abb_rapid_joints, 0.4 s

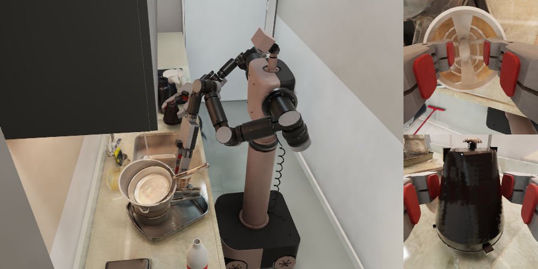R joints -125 28 -102 115 -6 21 -140, 497 -269 107, 66 72 -23, 74 -67 0, 89. L joints -153 -106 141 -81 -22 135 -64, 479 324 123, 24 30 -92, 13 -95 -27, 60. Camera 510 1557 1190, -9 -82 -56, -99 11 0
T_ROB_R: MoveAbsJ [-124.6,28.4,-102.1,115.2,-5.6,21.2,-139.8], vmax, fine, tool0;
T_ROB_R: g_MoveTo 89.1;
T_ROB_L: MoveAbsJ [-153.2,-106.1,141.1,-80.7,-22.1,135.4,-63.8], vmax, fine, tool0;
T_ROB_L: g_MoveTo 59.5;

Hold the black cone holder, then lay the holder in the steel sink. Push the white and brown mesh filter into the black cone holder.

T_ROB_R: MoveAbsJ [-124.6,28.1,-101.8,115.7,-5.5,20.9,-139.6], vmax, fine, tool0;
T_ROB_R: g_MoveTo 38.1;
T_ROB_L: MoveAbsJ [-153.2,-106.2,141.1,-81.2,-22.1,136.2,-64.1], vmax, fine, tool0;
T_ROB_L: g_MoveTo 85.4;
